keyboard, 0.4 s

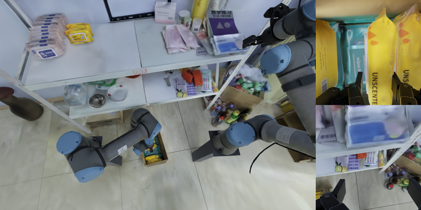R 463 511 581, -1 87 49, 100 -1 4, 87. L -78 1562 291, 0 100 0, -24 0 97, 41. Camera 1691, 0 89 45, 100 0 0

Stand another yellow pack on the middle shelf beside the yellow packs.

L> a7 s3 x1
